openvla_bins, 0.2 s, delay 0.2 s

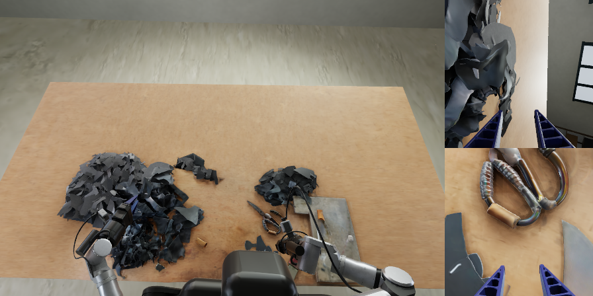R 287 436 1204, -13 12 98, 96 -24 16, 35. L -399 238 1185, 20 -58 79, 9 -79 -60, 33. Camera 1333, 0 -49 -87

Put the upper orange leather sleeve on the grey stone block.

105 130 128 129 121 119 99 128 128 128 128 128 128 84
